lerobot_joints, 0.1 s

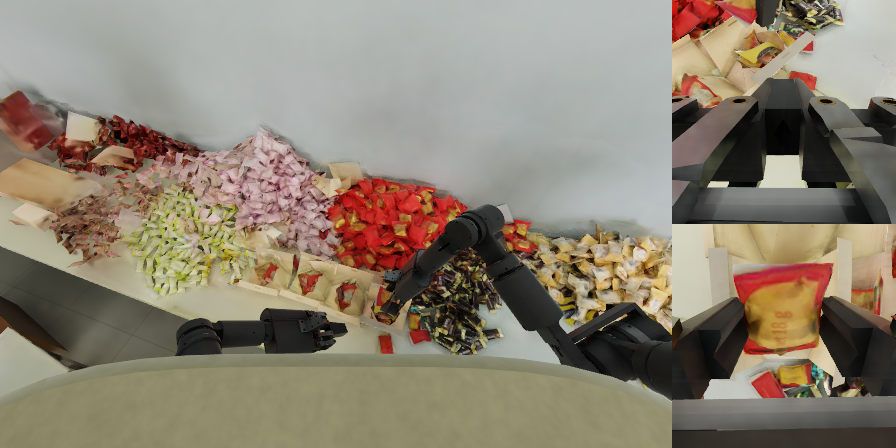R joints -64 81 60 -88 30 95 -38, 466 -149 122, 8 24 -97, 94 -34 -1, 45. L joints -78 -90 145 -112 -7 58 21, 371 -15 153, 25 -72 -64, -94 -33 0, 0. Torso joints 268. Base. Camera 119 -1 865, 64 -1 -77, 0 -100 1
{"right_j1.pos": -63.6, "right_j2.pos": 81.1, "right_j3.pos": 60.4, "right_j4.pos": -87.8, "right_j5.pos": 30.3, "right_j6.pos": 95.4, "right_j7.pos": -37.9, "right_grip.pos": 59, "left_j1.pos": -78.4, "left_j2.pos": -89.8, "left_j3.pos": 145.4, "left_j4.pos": -112.1, "left_j5.pos": -6.9, "left_j6.pos": 57.7, "left_j7.pos": 21.3, "left_grip.pos": 0, "t1.pos": 268.1, "forward.pos": 0.0, "left.pos": 0.0, "turn_left.pos": 0.0}

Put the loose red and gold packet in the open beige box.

{"right_j1.pos": -63.3, "right_j2.pos": 81.5, "right_j3.pos": 60.3, "right_j4.pos": -87.2, "right_j5.pos": 30.1, "right_j6.pos": 95.3, "right_j7.pos": -37.9, "right_grip.pos": 46, "left_j1.pos": -78.4, "left_j2.pos": -89.8, "left_j3.pos": 145.4, "left_j4.pos": -112.1, "left_j5.pos": -6.9, "left_j6.pos": 57.7, "left_j7.pos": 21.3, "left_grip.pos": 0, "t1.pos": 268.1, "forward.pos": 0.0, "left.pos": 0.0, "turn_left.pos": 0.0}
